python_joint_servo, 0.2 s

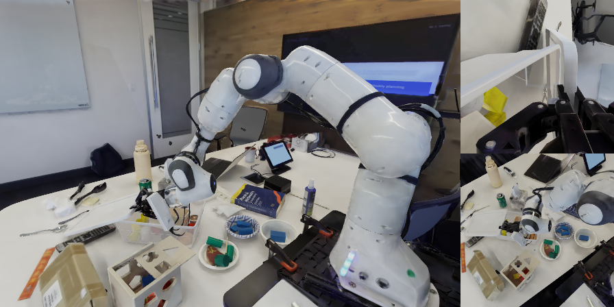R joints 7 58 12 -95 151 144 -88, 702 299 145, 71 58 -41, 32 26 91, 10. Camera -98 560 650, 68 -65 -33, -68 -73 3
arm.servo_j([0.129, 1.011, 0.217, -1.658, 2.635, 2.515, -1.528])
arm.gripper.move(0.010)

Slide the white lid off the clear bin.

arm.servo_j([0.129, 1.006, 0.218, -1.665, 2.634, 2.513, -1.529])
arm.gripper.move(0.000)
